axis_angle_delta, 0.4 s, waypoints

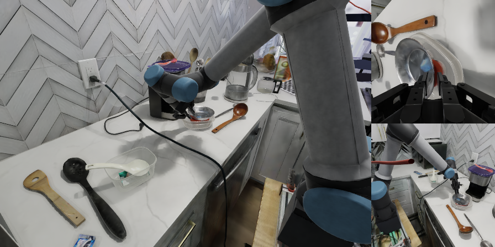R 561 -112 78, -13 -64 -75, 16 74 -66, 16. Camera 143 507 472, 50 -70 -52, -80 -60 3

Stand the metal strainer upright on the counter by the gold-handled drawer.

position: -0.3 -0.6 -0.7; rotation: 0.00 0.07 -1.00 0.4; gripper: 0.0
